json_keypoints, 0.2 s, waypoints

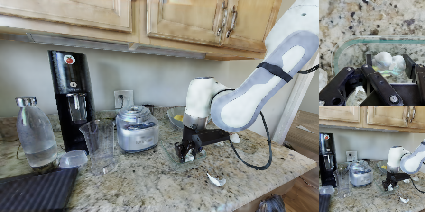R 500 330 21, 0 0 -100, 0 100 0, 51. Camera 187 621 389, 86 -39 -31, -40 -92 5
{"arm": {"points": [499.4, 331.0, 140.9, 499.9, 295.1, 21.1, 500.1, 365.8, 20.7]}}

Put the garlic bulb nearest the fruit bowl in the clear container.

{"arm": {"points": [499.8, 330.7, 141.0, 500.2, 312.5, 21.0, 500.3, 348.0, 20.9]}}
